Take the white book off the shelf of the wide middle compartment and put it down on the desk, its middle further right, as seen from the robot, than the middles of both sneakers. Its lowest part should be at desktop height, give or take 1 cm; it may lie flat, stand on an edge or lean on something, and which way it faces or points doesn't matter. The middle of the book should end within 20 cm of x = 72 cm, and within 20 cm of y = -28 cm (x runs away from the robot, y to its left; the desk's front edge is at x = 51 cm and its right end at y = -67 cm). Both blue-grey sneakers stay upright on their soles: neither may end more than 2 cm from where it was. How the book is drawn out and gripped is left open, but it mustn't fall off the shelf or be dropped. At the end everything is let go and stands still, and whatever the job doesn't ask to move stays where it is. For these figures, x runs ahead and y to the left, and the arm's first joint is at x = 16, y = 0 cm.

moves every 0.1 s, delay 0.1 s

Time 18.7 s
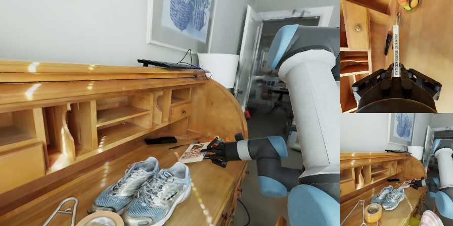C516 R544597423427544552541590482015

R500503500
R500503500
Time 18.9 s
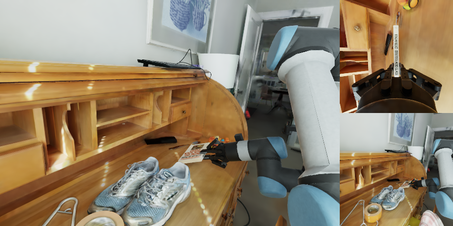C516 R544597423427544552541590482015

R500503500
R500503500
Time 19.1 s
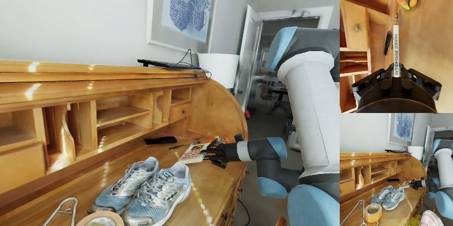C516 R544598423427544552541590482015

R500503500
R500503500
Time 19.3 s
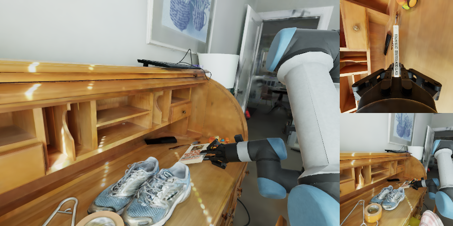C516 R544598423427544552541590482015

R500502499
hold
